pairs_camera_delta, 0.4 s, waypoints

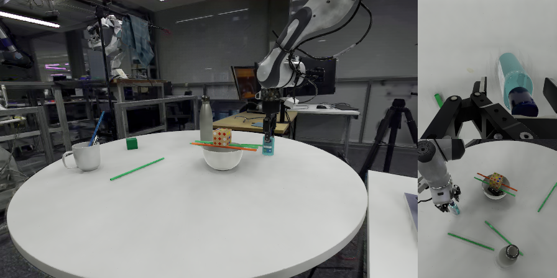R 264 -2 913, 2 97 24, -49 22 -84, 68. Camera 299, -2 -97 -24

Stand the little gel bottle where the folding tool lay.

position x=-2 y=+2 z=+2 rotation rx=+0.0 ry=+0.0 rz=+0.1 grip=-1
